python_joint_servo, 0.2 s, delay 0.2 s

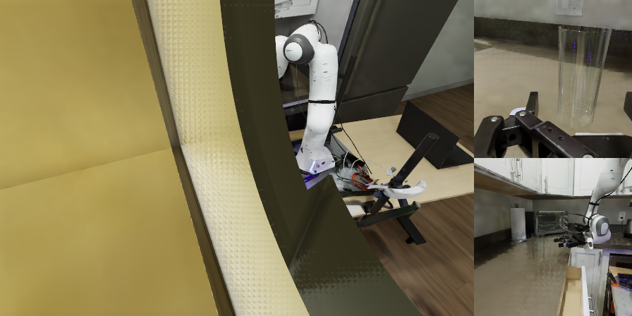R joints -36 13 -7 -155 100 95 12, 447 -77 290, 80 59 -8, 60 -80 3, 88. Camera 581 812 1088, -15 -69 -71, -98 21 0
arm.servo_j([-0.635, 0.220, -0.123, -2.704, 1.737, 1.653, 0.216])
arm.gripper.move(0.088)

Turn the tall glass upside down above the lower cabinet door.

arm.servo_j([-0.630, 0.220, -0.110, -2.694, 1.767, 1.667, 0.255])
